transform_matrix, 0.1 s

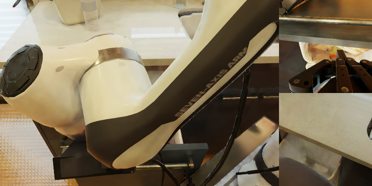R 282 303 20, 13 -37 -92, 58 78 -24, 1. Camera 5 423 479, 59 -41 -70, -57 -82 0
matrix: -0.807 0.577 0.125 0.282 0.501 0.782 -0.370 0.303 -0.311 -0.236 -0.921 0.020; gripper: 0.001

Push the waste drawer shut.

matrix: -0.770 0.609 0.192 0.222 0.496 0.759 -0.421 0.346 -0.402 -0.229 -0.886 0.008; gripper: 0.000
